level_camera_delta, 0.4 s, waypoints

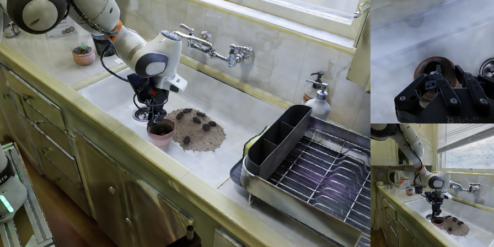R -124 789 987, -23 97 -2, -43 -8 90, 31. Camera 918, 0 63 78, 100 0 0

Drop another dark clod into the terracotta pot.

R505490495501499498519
